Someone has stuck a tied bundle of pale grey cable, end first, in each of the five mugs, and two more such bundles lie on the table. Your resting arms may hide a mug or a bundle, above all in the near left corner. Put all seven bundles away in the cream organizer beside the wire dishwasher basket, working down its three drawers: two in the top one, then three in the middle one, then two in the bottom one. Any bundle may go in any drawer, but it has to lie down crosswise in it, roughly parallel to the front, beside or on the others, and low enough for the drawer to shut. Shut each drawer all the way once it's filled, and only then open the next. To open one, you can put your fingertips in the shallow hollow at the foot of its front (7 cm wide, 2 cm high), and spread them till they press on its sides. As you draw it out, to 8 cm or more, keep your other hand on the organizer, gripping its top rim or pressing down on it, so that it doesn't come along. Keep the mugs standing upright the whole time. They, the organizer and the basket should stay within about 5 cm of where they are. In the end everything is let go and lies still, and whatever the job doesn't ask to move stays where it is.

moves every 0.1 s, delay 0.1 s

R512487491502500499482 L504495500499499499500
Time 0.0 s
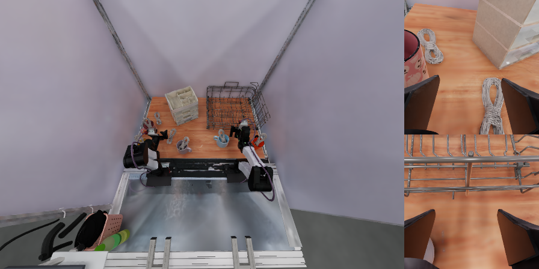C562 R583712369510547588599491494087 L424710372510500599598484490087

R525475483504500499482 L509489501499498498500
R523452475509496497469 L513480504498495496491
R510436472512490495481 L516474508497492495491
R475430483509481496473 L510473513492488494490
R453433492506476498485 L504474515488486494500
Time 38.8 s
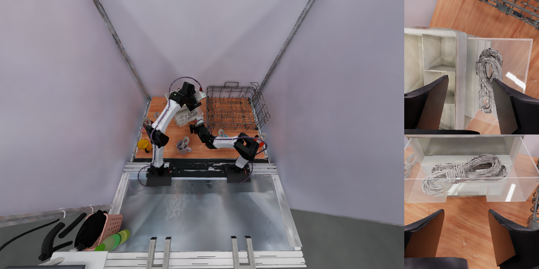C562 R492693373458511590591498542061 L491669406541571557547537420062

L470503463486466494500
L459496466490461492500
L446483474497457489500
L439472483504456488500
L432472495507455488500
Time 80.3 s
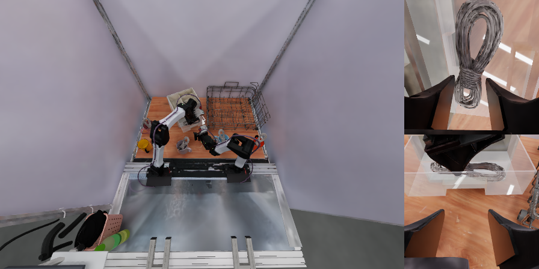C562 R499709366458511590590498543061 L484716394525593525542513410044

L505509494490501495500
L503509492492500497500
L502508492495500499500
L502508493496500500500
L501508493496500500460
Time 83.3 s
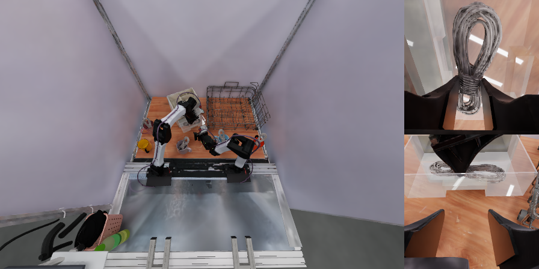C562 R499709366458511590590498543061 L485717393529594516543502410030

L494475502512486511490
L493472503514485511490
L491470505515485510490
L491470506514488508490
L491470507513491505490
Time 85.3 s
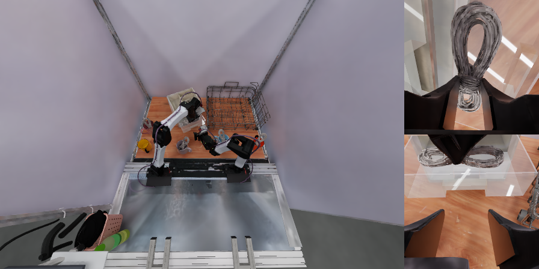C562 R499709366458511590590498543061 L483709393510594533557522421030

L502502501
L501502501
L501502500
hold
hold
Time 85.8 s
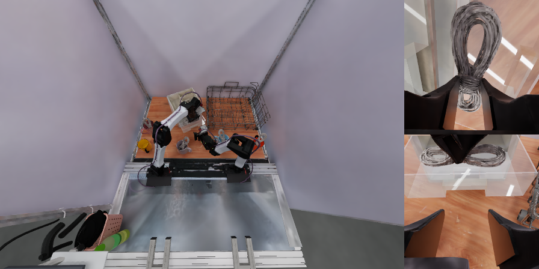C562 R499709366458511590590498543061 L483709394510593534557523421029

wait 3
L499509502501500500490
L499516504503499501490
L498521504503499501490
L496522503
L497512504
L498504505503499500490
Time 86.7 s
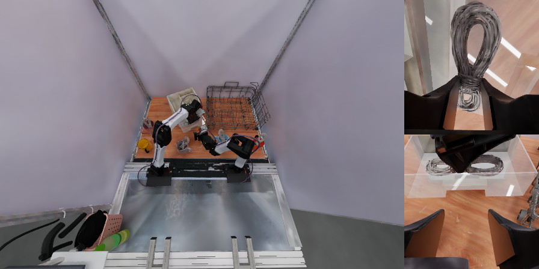C562 R499709366458511590590498543061 L483715394511593535557523421029

L497501503
L496502501
L494503499500499502515
L494503498500499502515
L494502498500499502514
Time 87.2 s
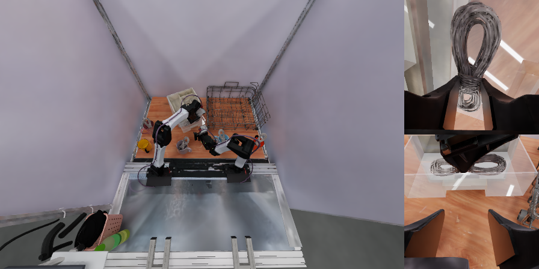C562 R499709366458511590590498543061 L484716396512592537558524422036

L495501498
L495501498
L496501498
L496501497
L499487493
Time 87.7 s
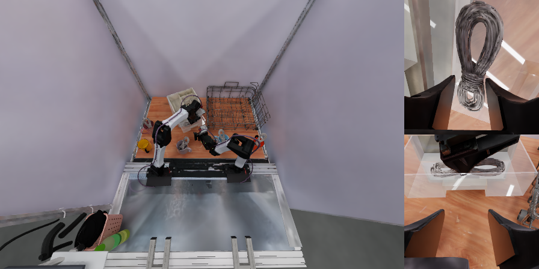C562 R499709366458511590590498543061 L484716396511592538558525422043

L501473490
L502455488
L506438489
L506430484501499499500
L503433476499497500500
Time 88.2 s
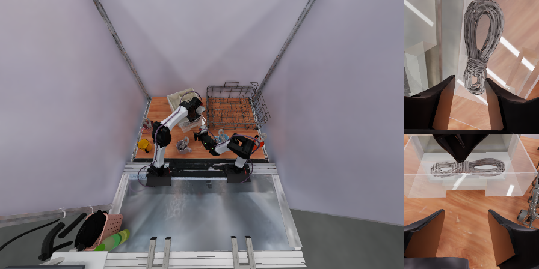C562 R499709366458511590590498543061 L484704395510591539558526423043

L486444456499488502512
L472452442501480502512
L450467441504474499516
L437469450509470494508
L427479475515470488512
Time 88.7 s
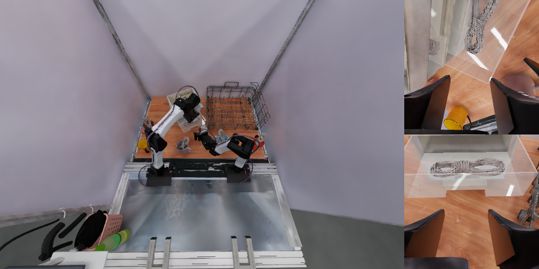C562 R499709366458511590590498543061 L476684378503590543569529434059

L425489499520471483507
L424502518523475482511
L428507528525480483507
L433505532528485484511
L436499534530489486507
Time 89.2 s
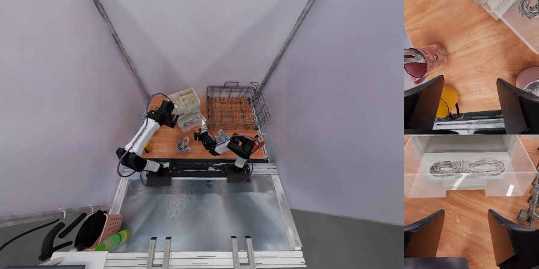C562 R499709366458511590590498543061 L441684370496580560592527471075

L434495532533489489506
L433491529535489491500
L436492528535486490500
L438493528535484489500
L448495534534486489500
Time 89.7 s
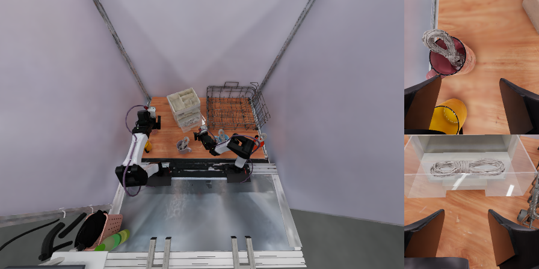C562 R499709366458511590590498543061 L410690372483560578598518507082

L454499537533488488500
L467496538529494491500
L475494537525498494500
L487489531519502497500
L495485524514504499500
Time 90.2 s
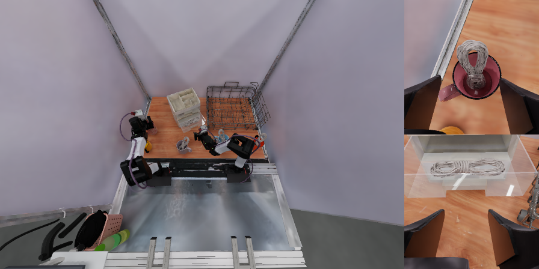C562 R499709366458511590590498543061 L393696379473541587596503528082

L500485518510504500500
L501489515507504500500
L501493512505504500500
L501495511504504500500
L500496509503503500500
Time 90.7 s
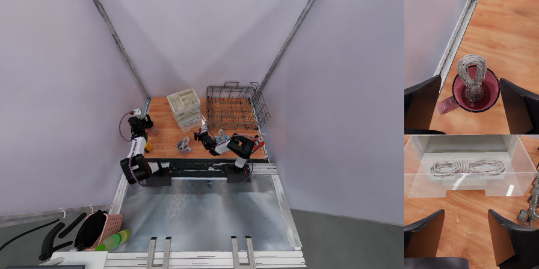C562 R499709366458511590590498543061 L392694382474533591596500527082

L500496506
L499495504
L499495503
L499496502
L499497501
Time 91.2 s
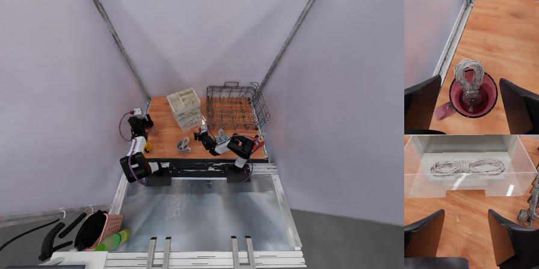C562 R499709366458511590590498543061 L393694384477532592597499525082

L499496501
L499497501
L499498500
hold
L500502499
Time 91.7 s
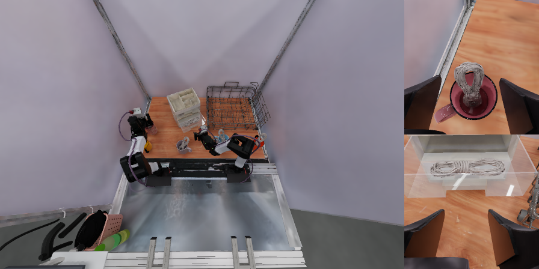C562 R499709366458511590590498543061 L392692385477531592597499525082

L500502499
L499502499
L500502499
hold
L500502499
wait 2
R514490491499505500504 L497512506496496498500
R528481482498510499500 L493523513494491496500
R549470472497516498506 L492529517494492496500
R565463467497521498500 L493529517496494498500
R579471471496524496505 L494518514500496500500
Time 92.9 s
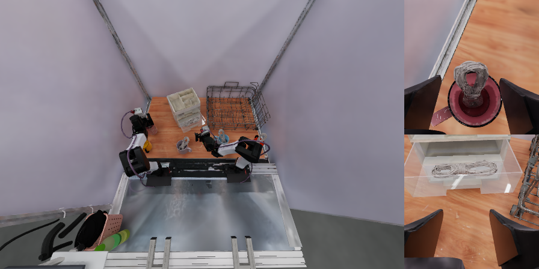C562 R504700360462510592592499538066 L390701387473539588595498530082

R587484476494526493500 L494507514504498502500
R596499484492527490505 L497503514505499502500
R600506488492527488500 L498505513504500502500
R602514494492527488505 L499503509503500501500
R604518499491527488500 L500502506
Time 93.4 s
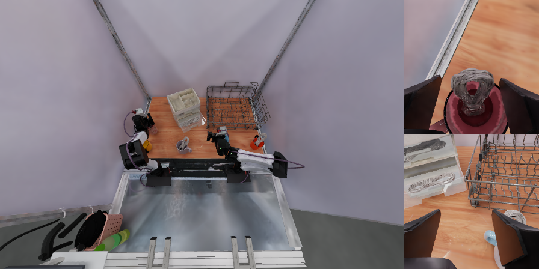C562 R531683352486509599599507514072 L388706391471539587594497533082

R603524503490529488505 L501500503
R600526502489528490500 L502500502
R591530500487526491505 L502500502501500501460
R585529498487524493500 L502500502501500501460
R575528496487520495500 L500501501500500501460
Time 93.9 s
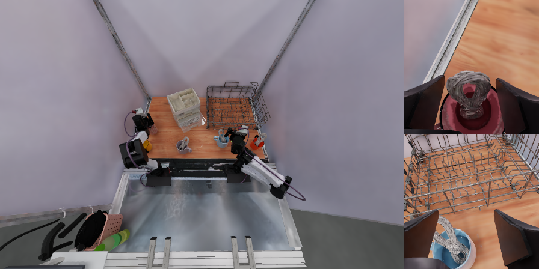C562 R571682354526513596596506473079 L389705392471537588595496532061

R566526495487517497500 L498504498499499501460
R559523493487514498500 L498503498499499501460
R555521493488512499500 L499503498499499501460
R555519492490511500500 L498503498
R556517493491510501500 L498503498
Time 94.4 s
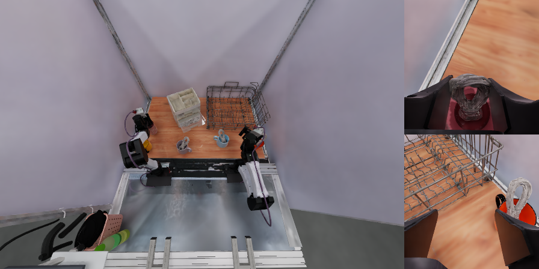C562 R601687351557521579581502441080 L389705393471536589595496532049

R558519497492510502500 L499503498
R559519501494509503500 L499503498
R549518509498506503500 L499503498
R540516513501503502500 L499503498
R522505514504499499500 L500503498
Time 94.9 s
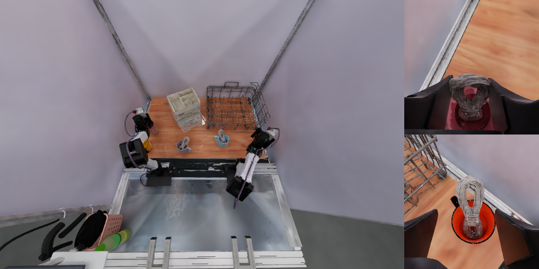C562 R626696347572536560565499424080 L389705393470536588594497533048

R510497511505497496500 L500503498
R504494506504498495500 L500503498
R502493503504499495500 L500503498
R502496501502499497500 L500503498
L501503499
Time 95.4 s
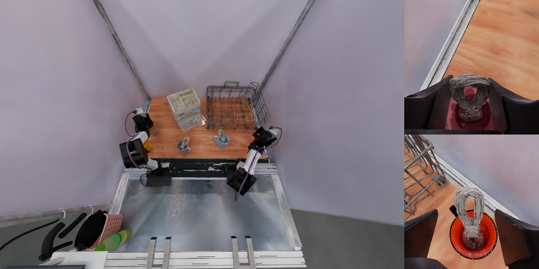C562 R629697350571534562566501425080 L389705393470536589594497533048

L500503498
L501503499
L500503498
L501503499
L500503499
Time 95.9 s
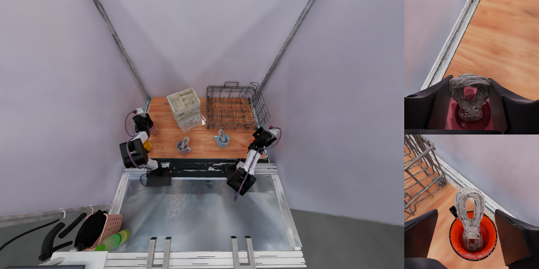C562 R629697350570533563567500425080 L389705393470536589594497533048

L501503499
L500502499
R503510504501495499500 L500487501
R507519507501489497500 L499471504
R510525511501489497500 L498456506
R509523517501490498500 L497441508
R506513521503492497500 L497427511505501501490
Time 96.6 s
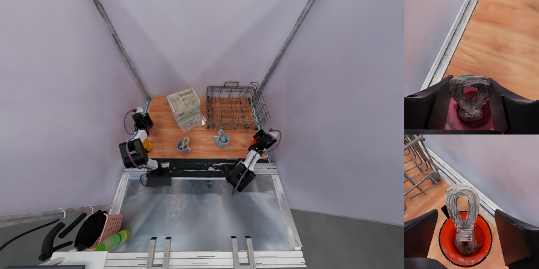C562 R632704350568533565569500428080 L388705392470543585594499533048

R506504519504495496500 L498415514509501502490
R507500515505497495500 L499409516511502502490
R507498514505498495500 L501411514510502501490
R504499511503498497500 L509416510508505501490
R502498507502498498500 L518420507506508501490
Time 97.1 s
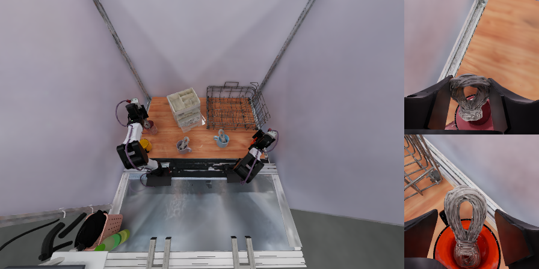C562 R635711354565533568573499431080 L386686396469544584594501534048

R500494505502498498500 L543433498500516503490
R499495505 L568443491496524505490
R499497504501499499460 L588455482493530506490
R499498503501499499460 L595460473492532506490
R499499503501499500460 L592464468492531505490
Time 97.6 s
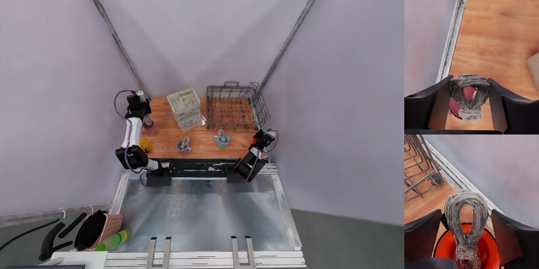C562 R635710355565531569573499432059 L403673395483553583599510514048

R500500502501500500460 L590468467492530504490
R500499502501500500460 L589474468492530503490
R500499501500500500460 L588480469491529502490
L587484474491528502490
L587489481490527502490
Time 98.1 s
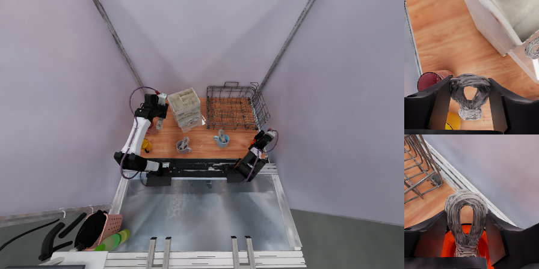C562 R635710355565531569573499432049 L439670383510568573594516471048

L588497492489526502490
L588503499488526502490
L586506509488527501490
L584507516489528499490
L576512524491529497490
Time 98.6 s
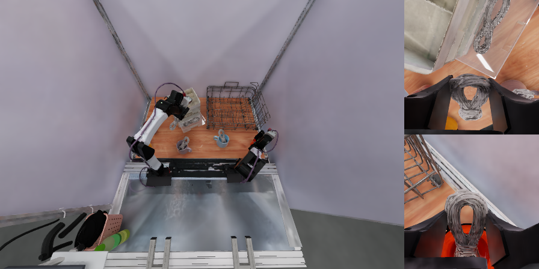C562 R635710355565531570573499432049 L472676382525582552576516438048

L569517527491530495490
L552516525493526493490
L540511523495522491490
L525499509497516491490
L517486500500510490490
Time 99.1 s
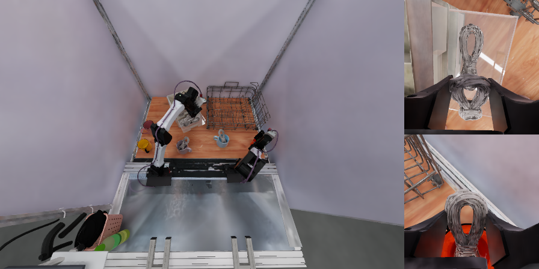C562 R635710355565531570573499432049 L492690395534588532555509417048

L511478496501506490490
L509476496502503490490
L508476497502502490490
L508475498502501490490
L508476498502501491490
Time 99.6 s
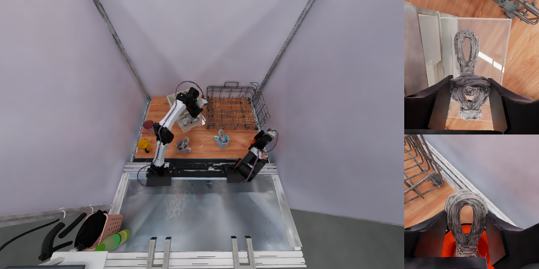C562 R635710355565531570573499432049 L494692395537589528549506413048

L507478498503500492490
L505485497502500494490
L502493497500500497490
L502495499
L501499502
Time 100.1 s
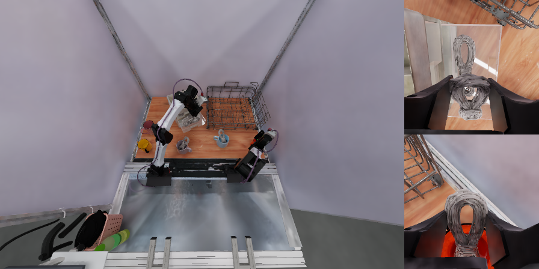C562 R635710355565531570573499432049 L496686394544585528548504412048

L500500503
L500500503
L500500503
L500500503
L500502502
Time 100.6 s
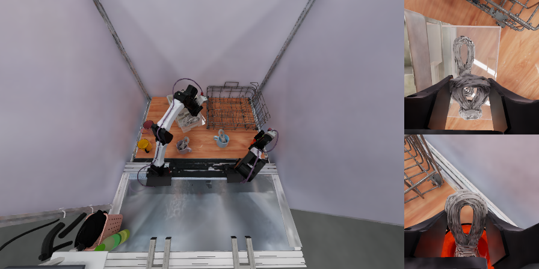C562 R635710355565531570573499432049 L496685394545585529549504413048

L499505501
L499506501
L500506501
L502518500498499502490
L504530500497499503490
L506542500496499504490
L507539500498500504490
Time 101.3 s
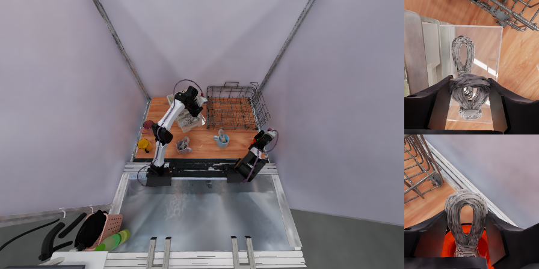C562 R635710355565531570573499432049 L496691394543587526549502413048

L509527503
L510520504504500500490
L511516503504500500490
L511512504505500499490
R502484503 L511510505505500499490
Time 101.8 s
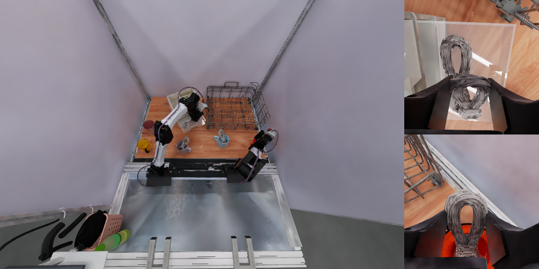C562 R635710355565531570573499432049 L496706395539589522550500414048

R504469506 L512513505505501499490
R507455508 L512516505504501499490
R508448509 L513519505504502499490
R506456506 L513522506503502499490
R504466503496500504490 L513525506503502499490
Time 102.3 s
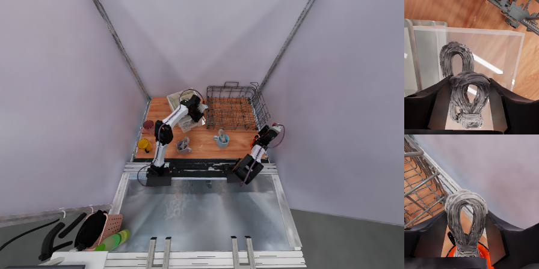C562 R638693359566526571574499432049 L498710396539589525551501414048

R497473502494497503490 L512521504
R492475501493494502490 L511518503
R472484501489484498490 L510514502
R453490502486474494490 L510512501
R433495504485465490490 L509513500501502500514
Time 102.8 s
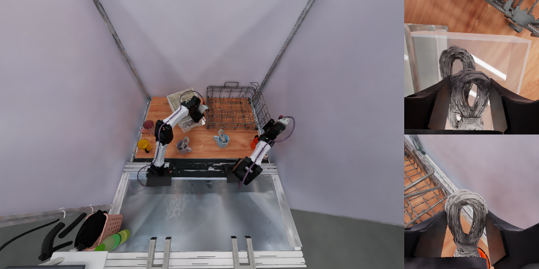C562 R637679361561528574578496437049 L499713398540588526551502414048

R424498505485461488490 L509513499500502501512
R418499506486459487490 L504499496500502501512
R416500506487459486490 L498483492
R414499504488459485490 L490468489
R414498501490460484490 L485456487
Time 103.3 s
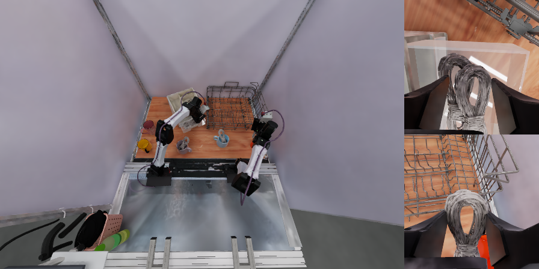C562 R607674364525532592596478482049 L501713398541587528550504414060

R414496497491462483490 L481449485
R416494495492464483490 L476446482497500502500
R420492493493467482490 L470443473497495502500
R426490493494470481490 L465442464498491503500
R429488494496473480490 L457443453500480503500
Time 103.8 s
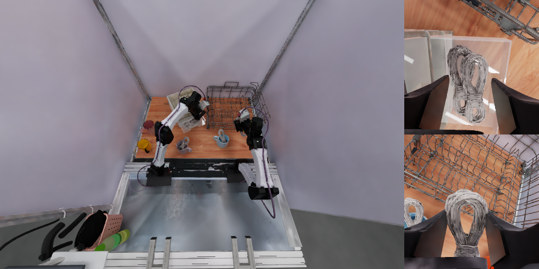C562 R570667362478536591585461536049 L500699396542586529550504414060

R430491496496475479490 L452440447504470502500
R430492496497478478490 L446443450507462500500
R430491497498479478490 L447445460511459497500
R430493498499479477490 L444449477514457495500
R430498500500479476490 L438454490515456494500
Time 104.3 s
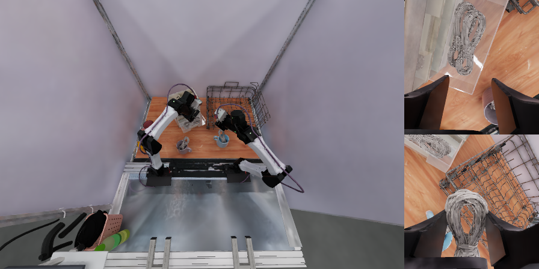C562 R536660359451547574553448568049 L485680380530584545575509434060

R429506501500478474490 L433454503515456493500
R428512503499476473490 L429453511516456493500
R429526509497474472490 L426454520516456494500
R432538514495472471490 L427455524517456494500
R443554521490468473490 L435459529518457494500
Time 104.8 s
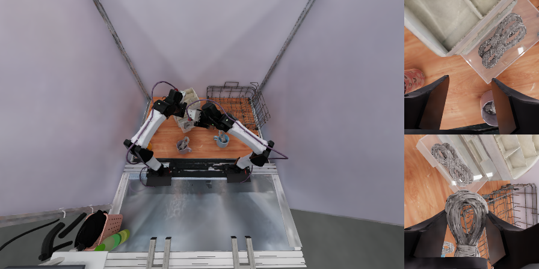C562 R504660361444562555514441580049 L464666382509573568597509478060

R452564526486466475490 L440463533519457494500
R471568532482467482490 L448475537518458495500
R488568537479469487490 L453487540517459495500
R499557528482476492490 L458498538513464497500
R501543517485481496490 L459500534512468498500
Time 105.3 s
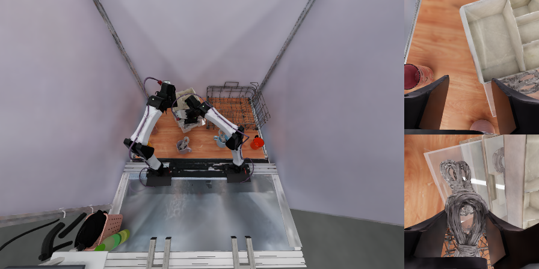C562 R487681378446580526474455586049 L448658395480559578597501523060

R494532502489486498490 L467494522510477500500
R486523496492490500490 L475488511509484500500
R482523498495493500490 L482484502507490501500
R483527499495495498490 L485485499505492501500
R482530502495496498490 L485487498503493502500
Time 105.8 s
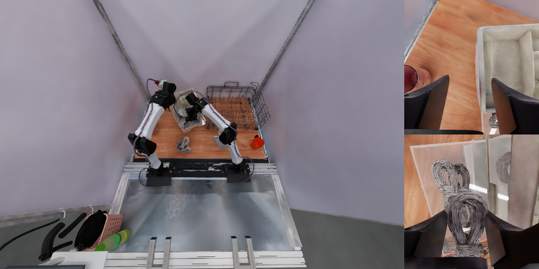C562 R484690385444582514465462586049 L442661403467554577591497541060

R481530503496497498490 L486488497503494502500
R490525499495497497490 L487491497502495502500
R497518495495498497490 L489497496500497502500
R502511493495498497490 L493499496
R504508492496498498490 L497500496
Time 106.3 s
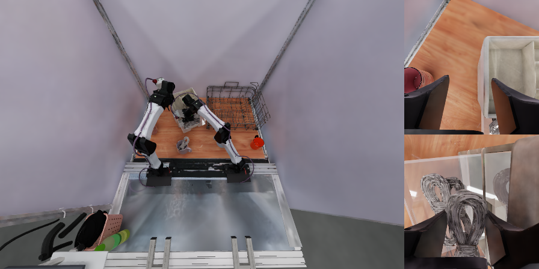C562 R478696388444582513464462585049 L439658403462551577589497546060

R503508493496498498490 L500500496
R503510493496498498490 L501500496
R503508494496498498490 L501500496
R503508495497499498490 L500500497
R503507496497499498490 L500500497
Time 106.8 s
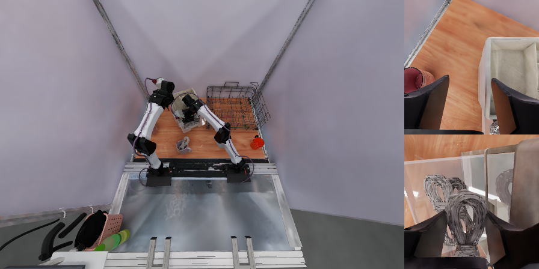C562 R478696387444582511463464586049 L438658403462551577589497546060

R502506498 L501501497
R501504499 L501501498
R500503500 L501502499
R500503501 L502502500
R500503501 L502502501
